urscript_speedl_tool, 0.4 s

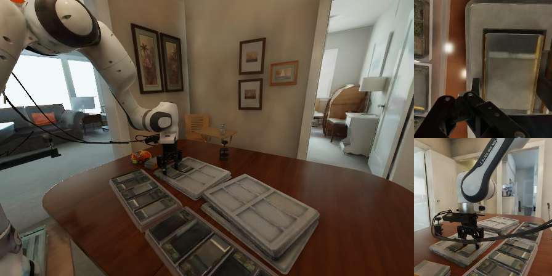R -192 405 768, -4 100 -3, 64 5 77, 71. Camera 438, 0 29 96, 100 2 0

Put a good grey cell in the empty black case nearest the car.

speedl(in_tool([0.001, -0.001, 0.008, 0.00, 0.00, 0.00]), a=5)
rq_move(50)
